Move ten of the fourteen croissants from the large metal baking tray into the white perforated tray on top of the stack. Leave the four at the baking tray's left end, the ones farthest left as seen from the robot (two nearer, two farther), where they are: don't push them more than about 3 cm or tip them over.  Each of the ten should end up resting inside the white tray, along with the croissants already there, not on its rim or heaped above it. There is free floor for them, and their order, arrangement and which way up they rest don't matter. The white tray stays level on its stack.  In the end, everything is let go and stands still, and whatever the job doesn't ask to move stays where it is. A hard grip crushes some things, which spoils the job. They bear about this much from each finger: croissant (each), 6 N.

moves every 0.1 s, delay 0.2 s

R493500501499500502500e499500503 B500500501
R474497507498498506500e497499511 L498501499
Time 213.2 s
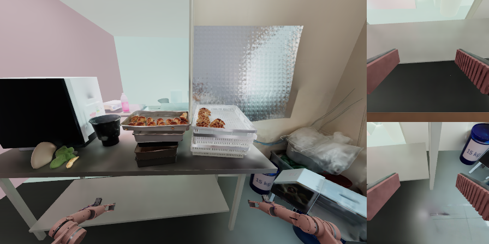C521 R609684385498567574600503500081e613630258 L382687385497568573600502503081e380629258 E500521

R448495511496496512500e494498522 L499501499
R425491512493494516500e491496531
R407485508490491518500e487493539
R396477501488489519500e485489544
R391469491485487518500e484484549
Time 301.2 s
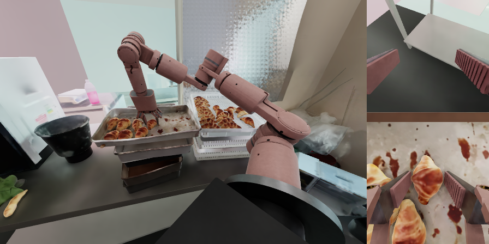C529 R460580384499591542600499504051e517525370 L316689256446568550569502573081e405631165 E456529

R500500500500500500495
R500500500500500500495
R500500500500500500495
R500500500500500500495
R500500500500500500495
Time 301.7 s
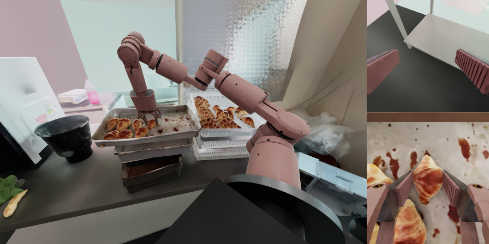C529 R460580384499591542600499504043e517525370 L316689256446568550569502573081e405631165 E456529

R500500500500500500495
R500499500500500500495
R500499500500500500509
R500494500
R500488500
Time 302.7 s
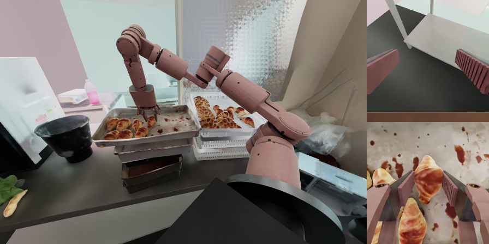C529 R460575384499591542600499504041e517522369 L316689256446568550569502573081e405631165 E456529

R500486500
R500486499
R499485499
R500491500
R500498500
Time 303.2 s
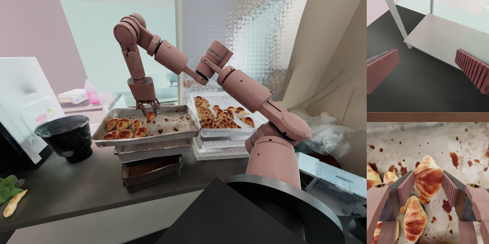C529 R460568384499591542600499504041e517519366 L316689256446568550569502573081e405631165 E456529

hold
hold
R503499507500502500500e503499502
R512496528502505501500e512497509
R526492554504510502500e524494517
R543489578505515502500e535493523
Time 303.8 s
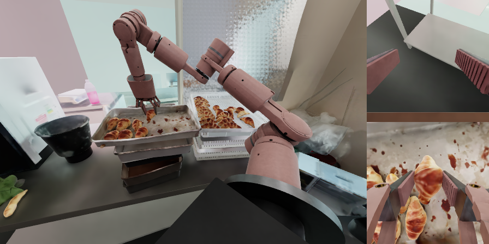C529 R461566387500590543600499502041e519517366 L316689256446568550569502573081e405631165 E456529

R563488593505519502500e546493526
R585490600505522502500e556495527
R606496599504523502500e563499526
R624504591503524501500e568504522
R637513577502525500500e568508516
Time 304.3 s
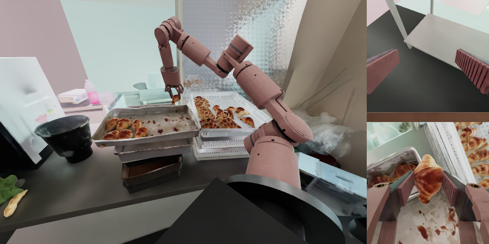C529 R494561434512586550595504470041e541515378 L316689256446568550569502573081e405631165 E456529

R642523558500524499500e567513511
R638531539498521499500e562517506
R625535521497518499500e554519502
R604535507496515498500e543518499
R576529500496511498500e530514498
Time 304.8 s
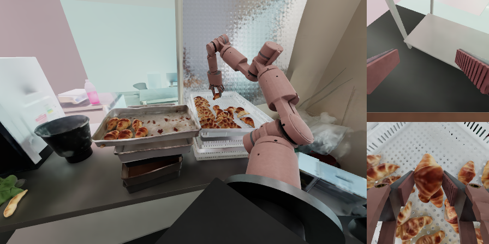C529 R567572468533585541575503434041e576520386 L316689256446568550569502573081e405631165 E456529

R544517498498506499500e518508498
R516506499e509503498
R502501500
hold
hold
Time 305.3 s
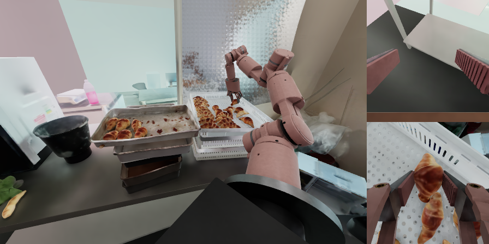C529 R596582469540586532564499423041e588526385 L316689256446568550569502573081e405631165 E456529

hold
R500505500
R500511500
R501512500
R501511499
R500509499
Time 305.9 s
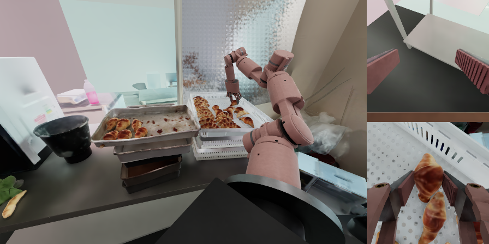C529 R595585469540586533565499424041e589527385 L316689256446568550569502573081e405631165 E456529

R500506500
R500502500500500500518
R500500500500500500518
R500499500500500500512
hold
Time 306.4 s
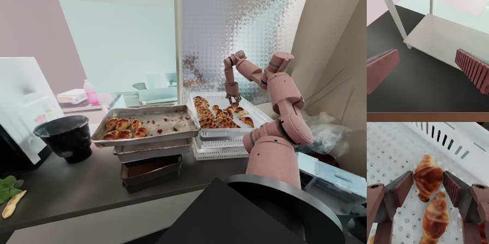C529 R595588469540586533565499424052e591528385 L316689256446568550569502573081e405631165 E456529

R501494500
R500488500
R499486501
R499486500
R500486500
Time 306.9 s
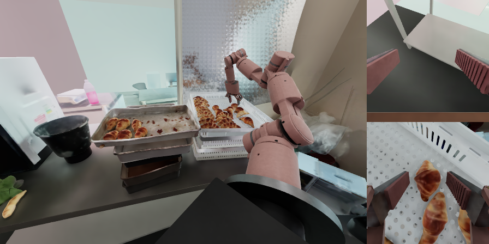C529 R595585469540586533565499424058e590527385 L316689256446568550569502573081e405631165 E456529

R500488500
R499494500
hold
hold
hold
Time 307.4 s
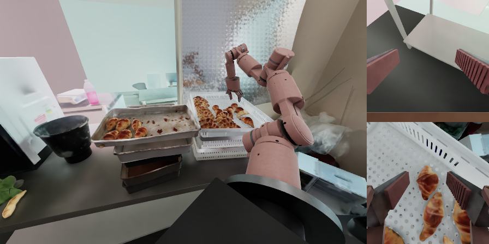C529 R595580469540586533565499424058e587524385 L316689256446568550569502573081e405631165 E456529

R491496501500498500500e497498500
R464486504502493500500e487493501
R429474506504487500500e473488502
R397466501504481500500e459484501
R371465489504476500500e447482499
R351469470504472499500e439484495
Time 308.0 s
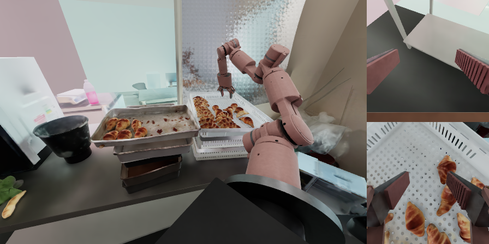C529 R573572471534584542575502434058e578521385 L316689256446568550569502573081e405631165 E456529

R342478448502468498500e433488490
R342489425500466498500e430493484
R353500405499466498500e431499479
R371510391497467498500e435505475
R394517385496469498500e440509472
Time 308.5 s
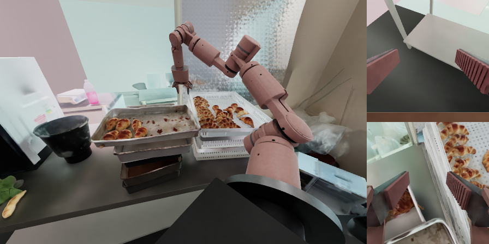C529 R491560443506582556599502486058e544515380 L316689256446568550569502573081e405631165 E456529

R419519388495472498500e450511472
R443517402495477497500e459511474
R464514426496484498500e471509479
R481509456497490499500e484506488
R494503484499496499500e495502496
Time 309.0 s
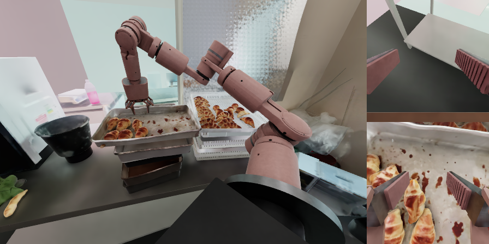C529 R445569385482587546593500536058e517519366 L316689256446568550569502573081e405631165 E456529

R499500498
hold
hold
hold
R502501501500504500495
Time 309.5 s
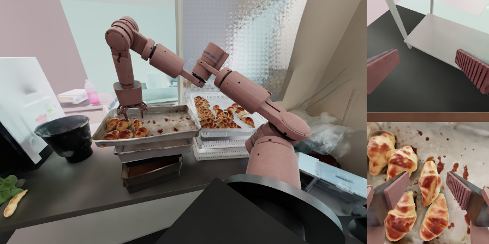C529 R442570378481588543591500542058e513521363 L316689256446568550569502573081e405631165 E456529

R504501502500507500495
R503507500500504500495
R501512499
R500513501
R500514501
R500511500
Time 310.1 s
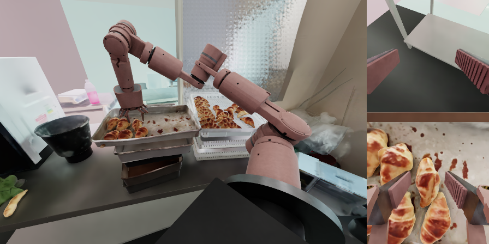C529 R444574378484588545593499536053e513522363 L316689256446568550569502573081e405631165 E456529

R500510500500500500495
R500512500500500500495
R501508501500500500495
R501502501500500500495
R500500500500500500495
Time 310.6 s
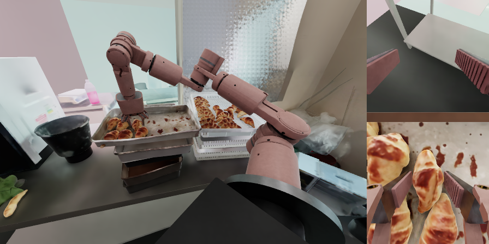C529 R444580378484588545593499536049e513525366 L316689256446568550569502573081e405631165 E456529

R500500500500500500495
R500500500500500500495
R500500500500500500495
R500500500500500500495
R500500500500500500495
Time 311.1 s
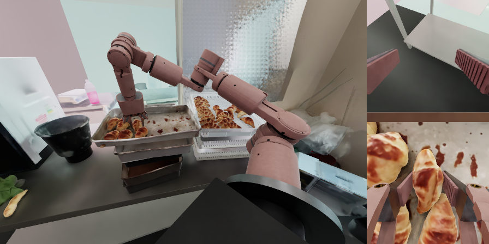C529 R444580378484588545593499536041e513525366 L316689256446568550569502573081e405631165 E456529

R500499500500500500495
R500499500500500500495
R500500500500500500495
R500500500500500500495
R500500500500500500495
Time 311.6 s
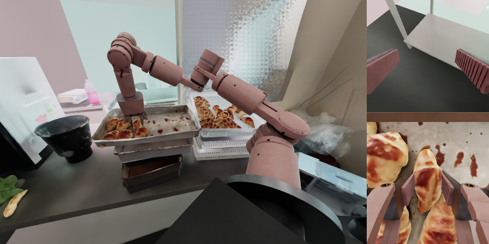C529 R444580378484588545593499536036e513525366 L316689256446568550569502573081e405631165 E456529

R500500500500500500509
R500494500
R500488500
R499486500
R499486499
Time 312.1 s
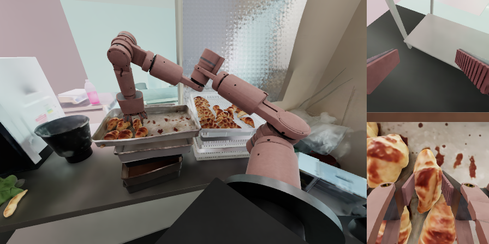C529 R444579379484588545593499536036e513525366 L316689256446568550569502573081e405631165 E456529

R500491499
R500491500
R500488501
R500486500
R500486499
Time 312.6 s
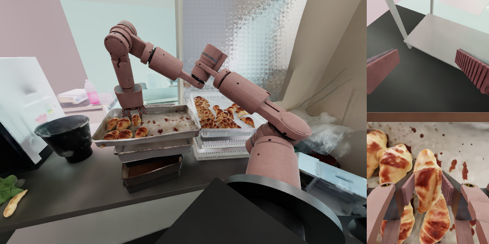C529 R444572379484588545593499536036e513521363 L316689256446568550569502573081e405631165 E456529

R500491500
R500491500
R500488500
R499486499
R500486499
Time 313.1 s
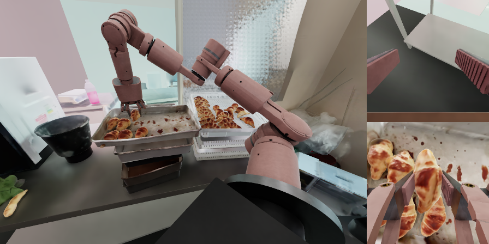C529 R444566379483588545593499536036e513518360 L316689256446568550569502573081e405631165 E456529

R500491500
R500497500
hold
hold
hold
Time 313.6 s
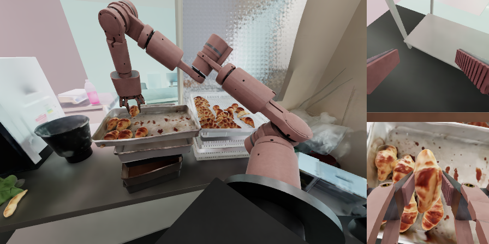C529 R444561379483588545593499536036e514515358 L316689256446568550569502573081e405631165 E456529

R503499511500503501500e503500504
R515496539501509502500e512499514
R535494573502518503500e524498525
R558494601502525503500e536498533
R584497618502531503500e546500538
R612502622502535503500e556503539
R637510613501536502500e563506536
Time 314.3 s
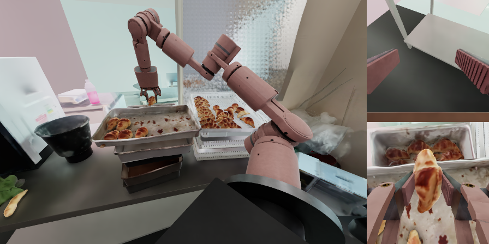C529 R463559414495586551600502506036e525515369 L316689256446568550569502573081e405631165 E456529

R583508559500521501500e536505519
R590513546499521500500e536507515
R640523558499530498500e555512519
R654530545498531497500e560515516
R634530523497526498500e552514509
